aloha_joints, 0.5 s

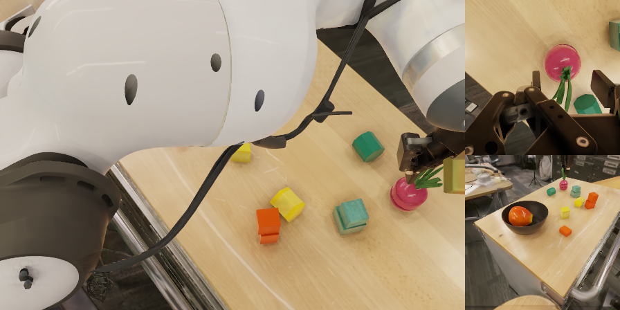R joints -5 39 -17 -72 10 108 -72, 695 -212 98, -3 0 -100, -77 64 2, 57. Camera 282 -273 726, 30 37 -88, 78 -62 0
[-0.087, 0.683, -0.301, -1.256, 0.176, 1.888, -1.262, 0.65]

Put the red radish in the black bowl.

[-0.088, 0.684, -0.288, -1.322, 0.186, 1.978, -1.302, 0.61]
